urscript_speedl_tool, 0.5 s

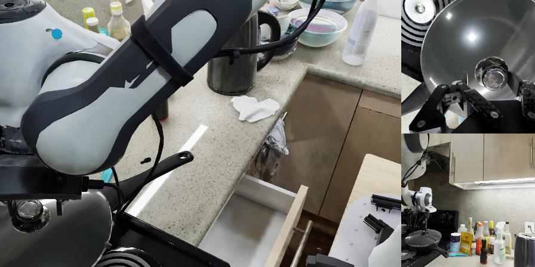R -265 497 358, -20 98 -3, -96 -20 -18, 66. Camera 669, 0 68 74, 100 0 0

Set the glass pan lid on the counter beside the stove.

speedl(in_tool([0.000, 0.000, 0.000, 0.01, 0.00, 0.00]), a=5)
rq_move(180)
